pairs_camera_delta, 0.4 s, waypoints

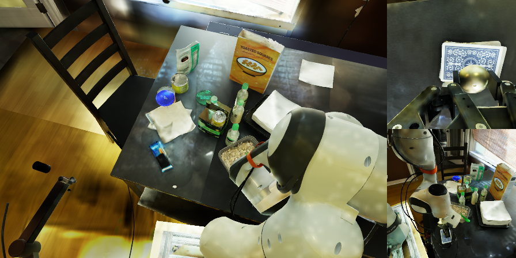R 286 255 970, 3 43 90, -92 -33 19, 39. Camera 1035, 0 -46 -89

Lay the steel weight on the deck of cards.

position x=-3 y=+16 z=+24 rotation rx=+0.0 ry=-0.7 rz=+0.4 grip=-39
